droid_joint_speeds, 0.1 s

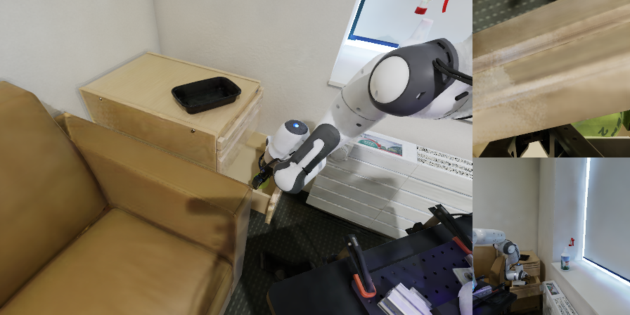R joints -5 95 9 -70 -33 178 -2, 631 82 -283, 23 10 -97, -45 89 -1, 64. Camera 59 421 483, 67 -26 -70, -32 -95 5

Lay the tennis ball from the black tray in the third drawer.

[0.03, 0.03, 0.02, 0.06, 0.24, -0.09, -0.27, 0.00]
